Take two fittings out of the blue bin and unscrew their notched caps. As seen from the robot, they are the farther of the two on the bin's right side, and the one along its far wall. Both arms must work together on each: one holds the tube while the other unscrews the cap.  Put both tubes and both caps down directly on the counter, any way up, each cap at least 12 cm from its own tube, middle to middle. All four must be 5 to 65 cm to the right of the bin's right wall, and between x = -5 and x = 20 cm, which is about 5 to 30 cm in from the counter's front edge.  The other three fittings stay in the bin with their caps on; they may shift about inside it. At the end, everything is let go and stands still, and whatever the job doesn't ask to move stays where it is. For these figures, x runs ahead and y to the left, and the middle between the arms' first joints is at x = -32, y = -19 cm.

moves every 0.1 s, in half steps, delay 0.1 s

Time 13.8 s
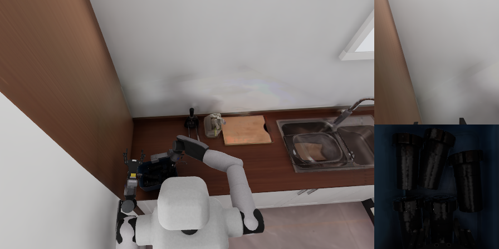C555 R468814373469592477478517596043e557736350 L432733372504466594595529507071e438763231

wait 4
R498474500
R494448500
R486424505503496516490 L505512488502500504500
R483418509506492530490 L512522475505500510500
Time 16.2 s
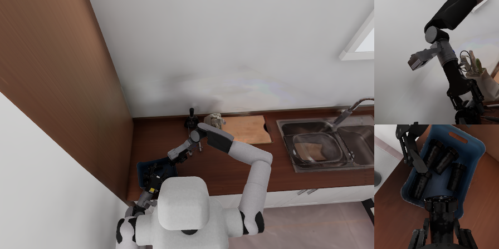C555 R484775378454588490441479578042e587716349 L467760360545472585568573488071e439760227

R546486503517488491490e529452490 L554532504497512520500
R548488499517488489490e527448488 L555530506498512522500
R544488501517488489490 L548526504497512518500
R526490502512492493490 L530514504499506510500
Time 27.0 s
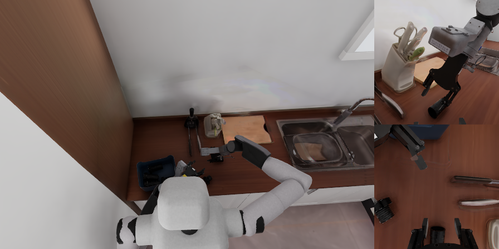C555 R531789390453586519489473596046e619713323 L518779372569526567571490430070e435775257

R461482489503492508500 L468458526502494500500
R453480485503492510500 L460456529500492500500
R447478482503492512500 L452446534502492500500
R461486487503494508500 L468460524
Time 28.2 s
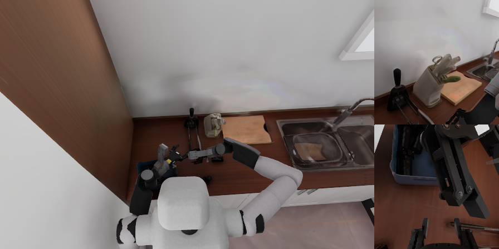C555 R504781383436576515482466592046e613717329 L494755387562523575579488439070e434777268

R455498489501494508500 L461464519506496496500
R445500490499494508500 L453458519505496492500
R433498487501494508500 L442454524506492494500
R453500491500496506500 L457468519504494496500
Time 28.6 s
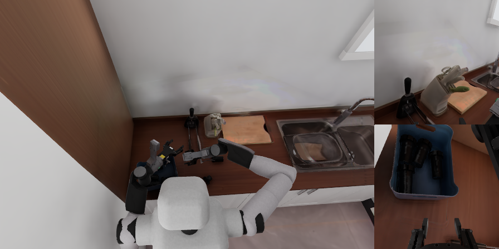C555 R494781381432572513481465592046e609720333 L486746391560518578580487441070e434777271

R451502492498496504500 L459466515506494494500
R439504494498496506500 L451460516505494492500
R429504489498494506500e458534525 L445454516507494489500
R451504492498496504500e469530516 L457466513506496494500
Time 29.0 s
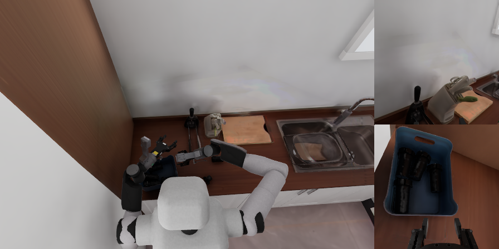C555 R483782380429570511479465591046e603723338 L477739394558512581581485444070e433777274

R457504493 L465472509506496494500
R460506497500498502500 L468472506506496494500
R460504495 L472476504506496494500
R470504496498498502500 L478480504504496494500
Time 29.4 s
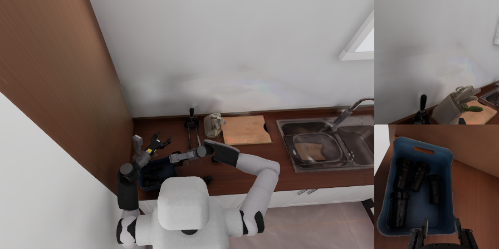C555 R474783379428568509478465591046e596727342 L470732395556506582582484445070e433777276

R476504498 L482484503502498496500
R480504499 L484486503502498496500e492498501
R484502497 L486488501
R486502497 L486494503502498498500
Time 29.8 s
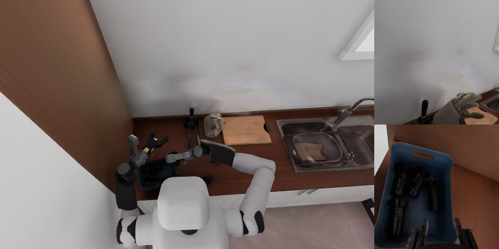C555 R470783379427568508478465591046e593728344 L467729395556502583582482445070e433777276

R486502499 L488492503
R486502499 L490494503502498498500
R488504499498498500500 L490494501
R494502498 L492496501
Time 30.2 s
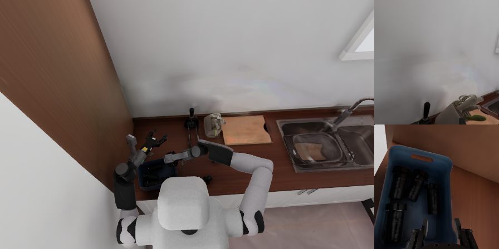C555 R467784379427568508478465591046e590729345 L465727396555500584582482446070e432777276

hold
Re502510496
Re502510496
hold
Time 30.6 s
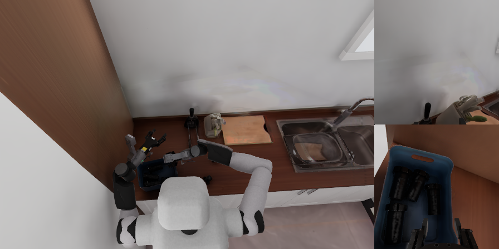C555 R467784379427568507477466591046e590729345 L464727396555500584582482446070e432777277

hold
hold
R482526499508502493500
R466550498517504487500
R467546488511502489500
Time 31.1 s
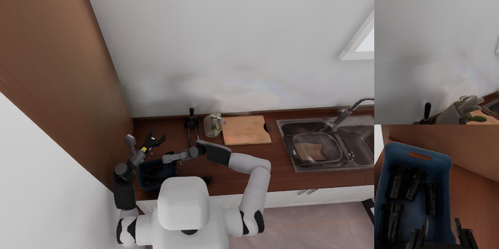C555 R465787380429570512478462590046e587731345 L464727396555500584582482446070e432777277

R467548490511504487500
R464556501515506483500
R467544490509502487500
R471544494509504487500
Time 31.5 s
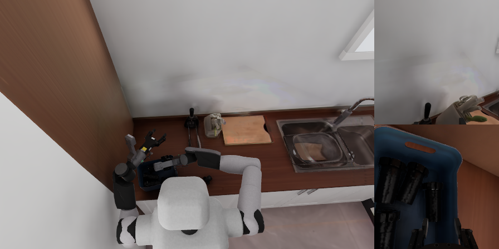C555 R458797379437575521476456587046e577734348 L464727396555500584582482446070e432777277

R474550502511506485500
R471550492509502485500
R484530495505502492500e468522496
R494524496e487522491
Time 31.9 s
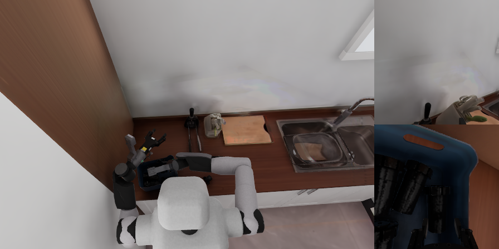C555 R453805379445579528475453584046e568737349 L464727396555500584582482446070e432777277

R498528498
R498528500
R500520498
R502516498
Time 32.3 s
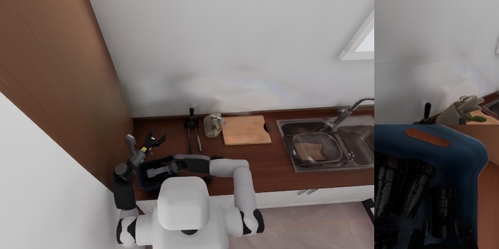C555 R453810379446579528475453584046e566740348 L464727396555500584582482446070e432777277

R500514498
R500516498
R500512496
R502512494490512499500
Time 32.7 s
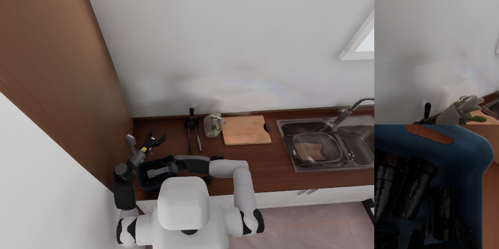C555 R452812379446579529475452584046e566741347 L464727396555500584582482446070e432777277

R502512494480524497500
R498508494474528498500
R498508496474530498500
R498504498486518499460
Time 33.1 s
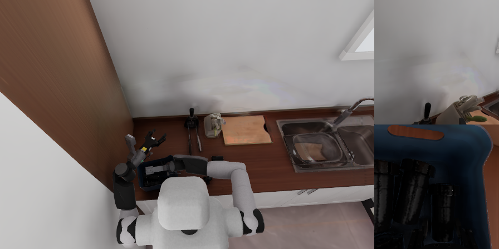C555 R453814378452584526489465593046e563744346 L464727396555500584582482446070e432777277

R496502498496504500460
R500502498500500500460
R500500498500500500460
R500500498500500500460
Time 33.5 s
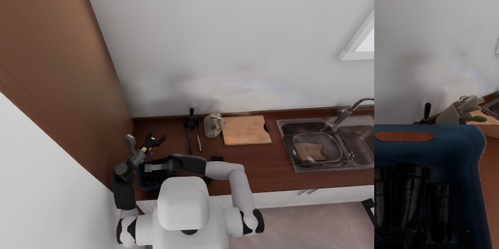C555 R453815378453585525494469595041e561745345 L464727396555500584582482446070e432777277

hold
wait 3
R502474496498498506490
R503446492497496512490
R522434492509488519490 L499508490508498499500
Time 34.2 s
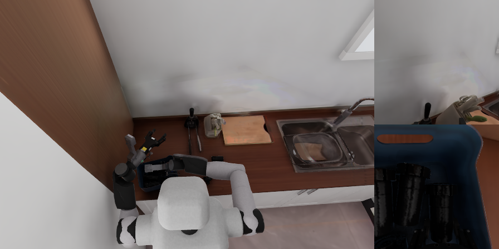C555 R453812377451584523493470595041e564745345 L464727396555500584582482446070e433777276

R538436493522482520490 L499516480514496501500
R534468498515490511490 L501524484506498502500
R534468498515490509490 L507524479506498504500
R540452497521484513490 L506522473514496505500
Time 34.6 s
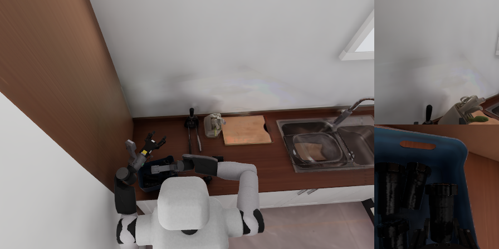C555 R458801375439575526488460591041e577742344 L464729393553494585584487447070e434777268

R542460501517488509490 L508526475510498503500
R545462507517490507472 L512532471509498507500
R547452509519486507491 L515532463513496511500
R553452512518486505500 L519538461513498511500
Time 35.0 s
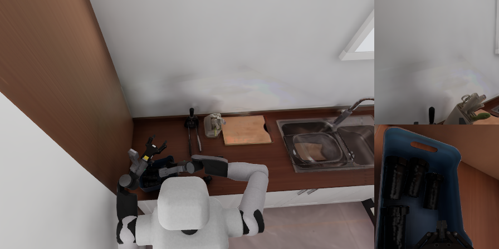C555 R466792374431567528483448584000e589738341 L465732388551488585586497448070e435776259

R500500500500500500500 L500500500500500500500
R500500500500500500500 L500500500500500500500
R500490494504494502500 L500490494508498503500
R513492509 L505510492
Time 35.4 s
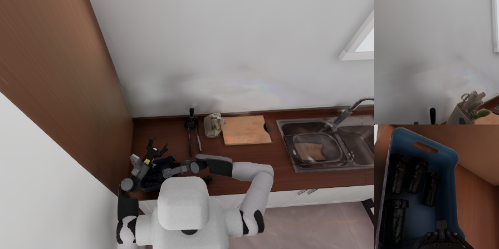C555 R468789374429565528480444581000e593736340 L466734385550485585586501449070e435775254

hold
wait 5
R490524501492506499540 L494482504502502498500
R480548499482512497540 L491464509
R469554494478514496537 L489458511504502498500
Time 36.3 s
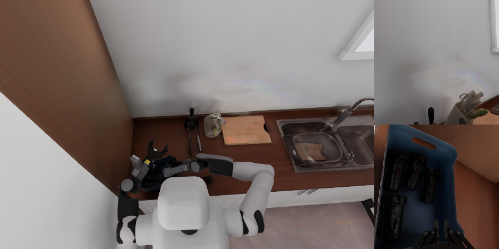C555 R468792375431567528482447583019e592736340 L466733385551485585586500448070e435775254

R466548496477514494518 L492460507506502496500
R462542499477514494506 L494470504504502496500
R460540501477514492500 L496474502504502496500
R456538503477514492500 L498476498506502498500
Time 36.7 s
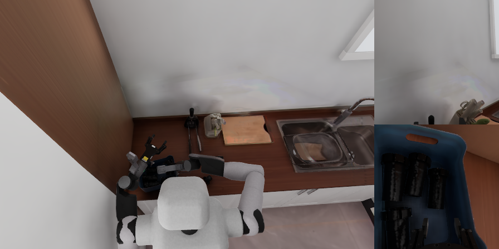C555 R463802375437574523489462592046e582741342 L465726386552482583585499447070e435776258

R456532503479512491500 L498482498506502498500
R470518502486508495500 L498488498
R476516502494504498500e470518496 L498494500
R480520503e477520492
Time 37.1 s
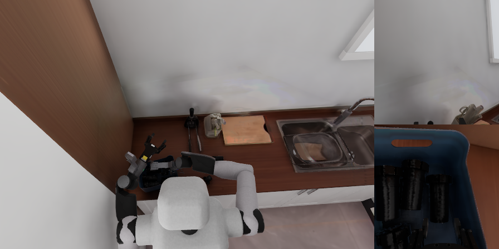C555 R456808376443580518494473596046e571745344 L465724386553479582584500446070e435776259

R482524499
R484518501
R488512501
R490512497
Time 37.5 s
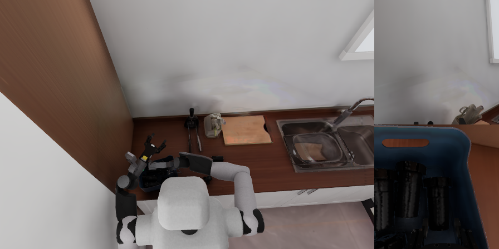C555 R453812377443580518494474596046e568747343 L465723386553478582584500446070e435776259

R490512499
R490512499
R490512499
R492510499
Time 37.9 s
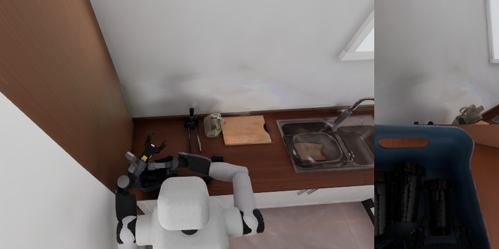C555 R452814377443580518494474596046e566748343 L465723386553478582584500446070e435776259

R496506498500500500460
R496502498500500502460
R498500498500500502460
R498500498500500500460
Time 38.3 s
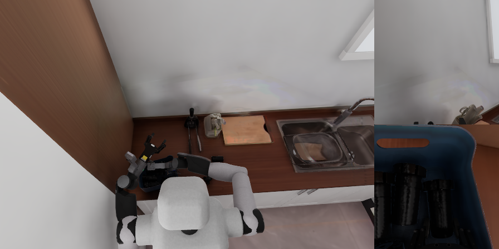C555 R451814377443580518494474596041e565748343 L465723386553478582584500446070e435776259

R500500498500500500460
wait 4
R502472494498498506490
R505444490497496510490
R524438494509490517490 L498496498504500500500
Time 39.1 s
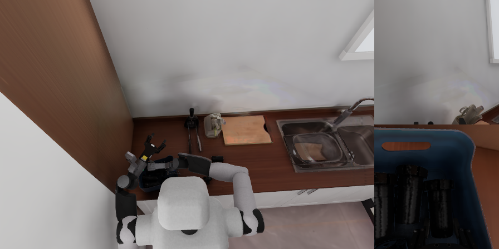C555 R451812376441579517494475597041e568748343 L465723386553478582584500446070e435776259

R538446499522486522490 L496490494510500501500
R554454502522484520490 L499498488512498503500
R556454500519484517490 L501508486510496505500
R542466505515490509490 L505512488506498504500
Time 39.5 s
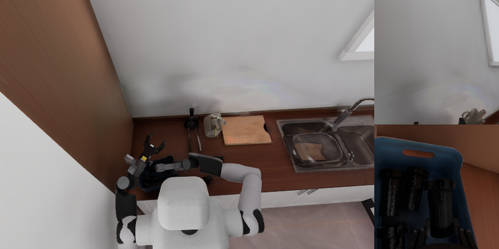C555 R458800375428566519488462592041e582745340 L464721384552473581585505447070e435776258

R541464509514490505490 L511518485507500508500
R545452511517486507490 L515526479509498511500
R551446516519486507490e555476480 L516532477509498511500
R552446520516488501490e549476480 L522540474509498513500
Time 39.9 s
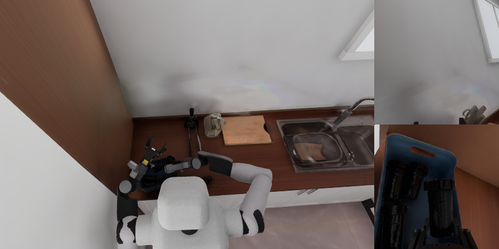C555 R467792376422560518482451585041e593740337 L466723381552470580585514450070e436774252

R552446520514488499490 L526546472511498517500
R552442524516488499490 L528550470509498517500
R554444526516490495490 L532556470509498517500
R554446526515490491490 L534562469509498519500
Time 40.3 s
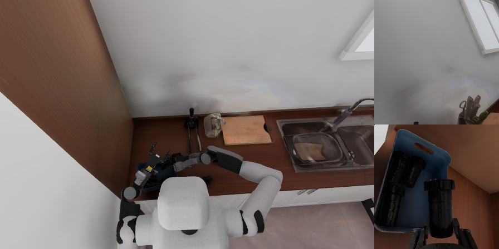C555 R477782379422560517474444578041e602734334 L471731375555469578583530453070e438772245

R548450525513490491490 L530560472507500520500e496482468
R548454523511490491490 L530560474507500520500e494484474
R549458518511490489490 L536564473510500523500
R543462519511492489490 L532558476507500520500
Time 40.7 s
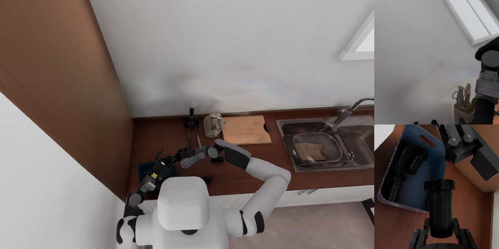C555 R487774382425564515464440572041e607727333 L477742369559471576578547458070e438769239

R545466515511492487490 L530556478507502520500
R551468510511490485490 L532562478508502525500
R541472511509492489490e513488489 L527554482505500520500
R539478507507492489490e511492489 L525548486505502518500
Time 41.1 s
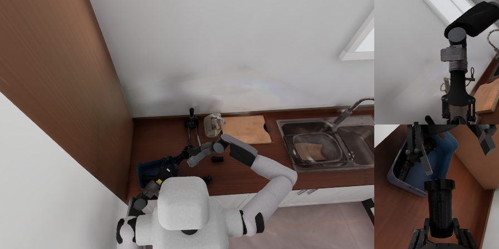C555 R497769384430570514453440565041e611722331 L484753365563477574568562461070e440767236

R540486499505492490490 L525548488507504520500e488498501
R538488501507492489490 L523542490507502518500e484498501
R524488502506494494490 L517530491503502514500
R520492499504496496490 L514524493503504510500
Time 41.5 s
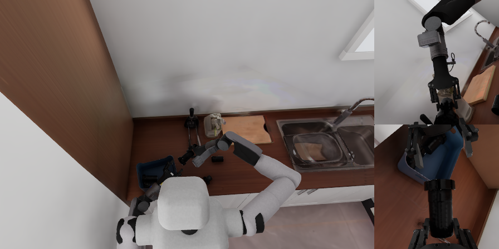C555 R504767383435575513445442560041e613720329 L488761363567481572559572464070e440767236

R522496496504496496490 L512524495503504512500
R522496496504496496490 L512524497503504512500
R518496497504496496490 L510516497503502508500
R514496499504496496490 L508516497502502506500
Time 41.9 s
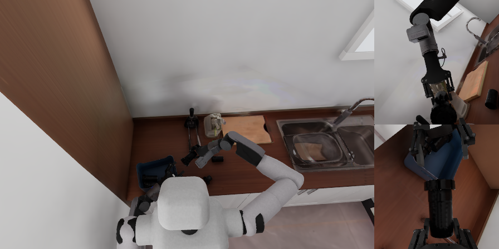C555 R508767382437576512442443557041e615719327 L491765362570485570553577464070e439768237

R512496499502496496490 L508514497502502506500
R512498497 L508514497502502506500
R514498499502496498490 L508512497502502506500e488500503
R510498499 L506510498e486500503
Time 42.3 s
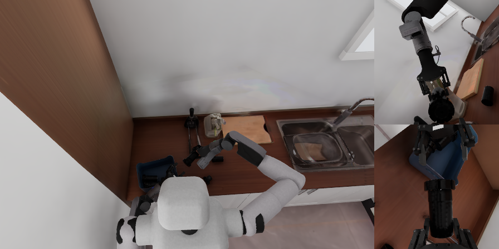C555 R510767381438578511439444555041e616718326 L492767362571487569549580465070e439768237

R506498502 L504508498
R502498502 L502506498
L502504498
L502504498
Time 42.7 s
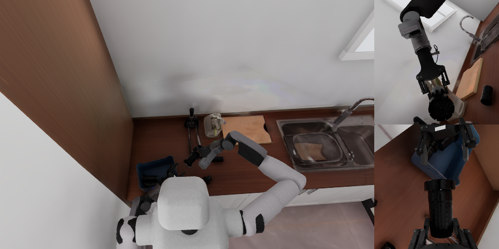C555 R511767381439578511438444554041e616718325 L492768362571487569548581465070e439768238

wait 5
L523496512498494502500
L542494523498488502500
L544484521500490496500
L532486522500496496495e501510516
L522488524e480512526
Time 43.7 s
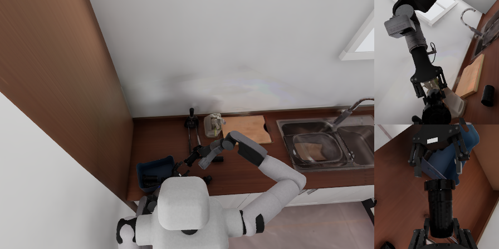C555 R511767381439578511438443554041e616718325 L499768365567489573549581467070e444769238

L520492521
L515494517
L513496515
L507496508500500500460e487504511
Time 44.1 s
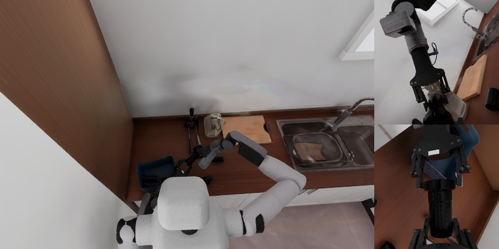C555 R511767381439578511438443554041e616718325 L503767369567489573549581467066e443771242

L502496504500500500460e484500505
L502498500500500500460
L502498500500500500460
L502498500500500500460
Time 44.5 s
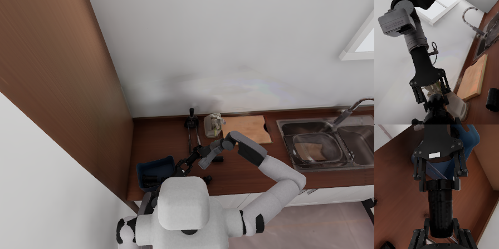C555 R511767381439578511438444554041e616718325 L503767370567489573549581467056e441771243

L500498500469504466490
L500498498439510432490
L500500498430512423490e497496492
L500500498430512423490e492496495
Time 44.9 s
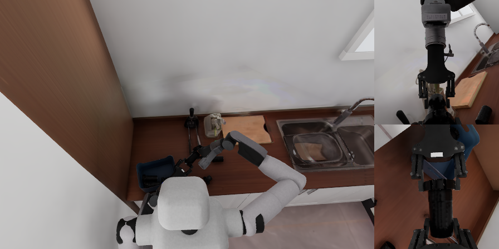C555 R511767381439578511438443554041e616718325 L503767370567489574569548445056e443771242

L502502496430512425490
L500502496430512423490
L498500496430512423490e515496491
L498500498430512423490e512496493
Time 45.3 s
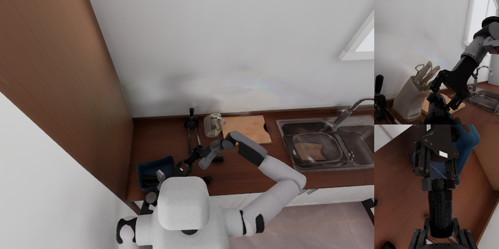C555 R511767381439578511438444554041e616718325 L503767369567488573568471433056e445770240

L500502496430512423490
L500502496430512423490
R498498498 L498500494459506455490e504496494
R498498498 L495500490489502489490e462496495
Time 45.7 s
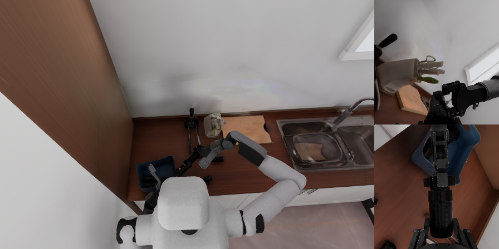C555 R512767381439578511438444555041e616718325 L502767369566488574532415458056e451770239

L497502488
L499502492
L500502496
hold
